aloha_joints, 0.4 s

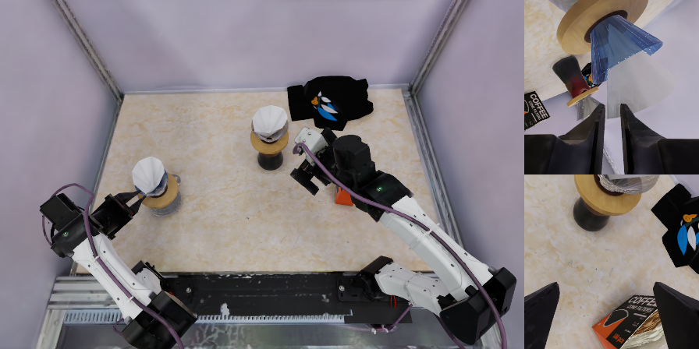R joints 34 58 55 -26 -2 -26, 280 -134 239, 70 52 -49, 70 -62 35, 91. L joints 49 42 44 -64 40 -88, 204 327 199, 71 -15 -69, 61 62 49, 14. Camera -157 -31 955, 49 3 -87, 0 -100 -4
[0.850, 0.729, 0.775, -1.116, 0.698, -1.529, 0.15, 0.592, 1.004, 0.960, -0.456, -0.033, -0.462, 0.99]

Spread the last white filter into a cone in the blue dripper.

[0.965, 0.750, 0.837, -1.255, 0.752, -1.377, 0.15, 0.592, 1.004, 0.960, -0.456, -0.033, -0.462, 1.00]
